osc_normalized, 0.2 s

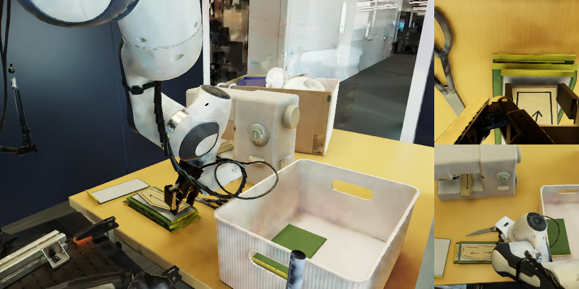R 510 65 47, -5 35 -94, -99 -13 0, 53. Camera 73 -566 493, 63 70 -33, 75 -66 0

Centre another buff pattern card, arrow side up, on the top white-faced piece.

[-0.004, 0.000, 0.000, 0.000, 0.000, 0.000, 0.69]
